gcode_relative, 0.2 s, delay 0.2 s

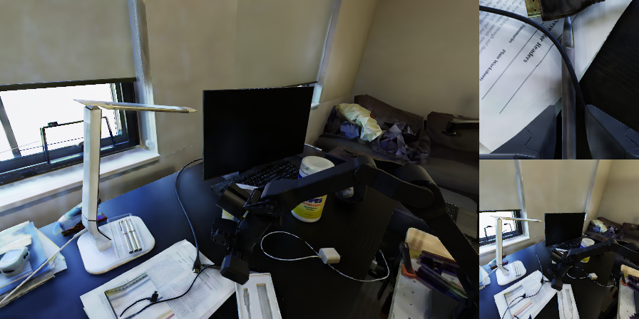R 503 189 30, 33 21 -92, 51 -86 -1, 17. Camera 242 549 558, 51 -73 -45, -79 -61 8

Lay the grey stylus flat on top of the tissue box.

G91 G1 X0.0 Y0.0 Z-3.7 A0.0 B0.0 C0.0 S17.3
